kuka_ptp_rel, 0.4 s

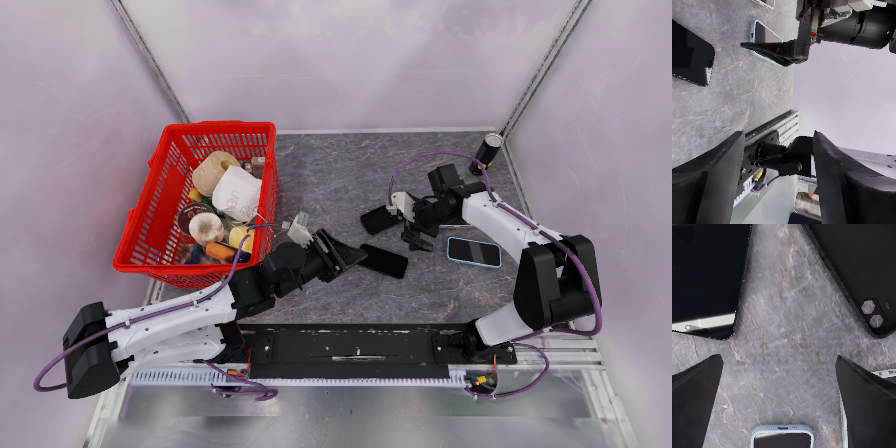R joints 14 90 60 -43 -28 -63, 294 -171 83, 13 53 -84, 99 -16 6, 83. L joints -61 57 31 7 -10 -77, 171 -6 204, 61 -73 -31, -1 -40 92, 48. Camera -109 17 851, 49 3 -87, 1 -100 -3

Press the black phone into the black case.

R: PTP_REL {A1 9.03, A2 -3.86, A3 -7.30, A4 9.96, A5 4.35, A6 12.32}
L: GRIP(47.8)
